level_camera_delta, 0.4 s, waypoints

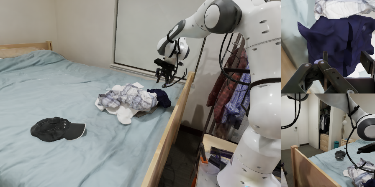R 189 374 1028, -17 98 9, -75 -19 63, 60. Camera 695, 5 41 91, 99 -11 0

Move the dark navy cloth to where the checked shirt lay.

R520549479485501512499
